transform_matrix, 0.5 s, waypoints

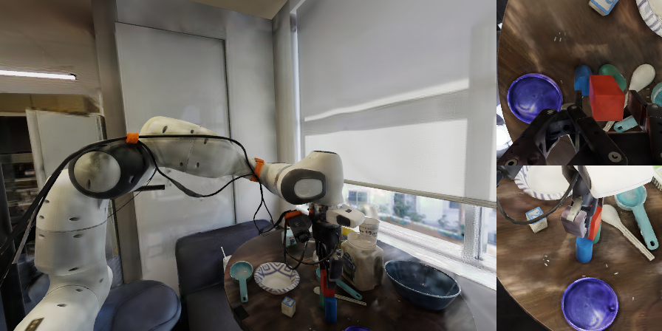R 591 -154 105, 1 0 -100, 47 88 0, 54. Camera 183 -532 471, 44 90 -9, 90 -44 -5
matrix: -0.880 0.475 0.008 0.591 0.475 0.880 0.001 -0.154 -0.006 0.005 -1.000 0.105; gripper: 0.054

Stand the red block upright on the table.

matrix: -0.879 0.477 0.004 0.592 0.477 0.879 0.003 -0.155 -0.002 0.004 -1.000 0.104; gripper: 0.014
